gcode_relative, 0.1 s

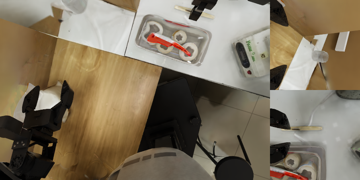R 428 -297 99, 0 1 -100, -78 63 1, 32. L 367 221 197, 79 -13 -60, -17 -99 -1, 92. Camera 281 -103 700, -6 15 -99, -35 -93 -12

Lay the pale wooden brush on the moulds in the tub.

T1 G91 G1 X2.4 Y-4.4 Z-1.5 A-0.2 B0.2 C0.6 S32.6
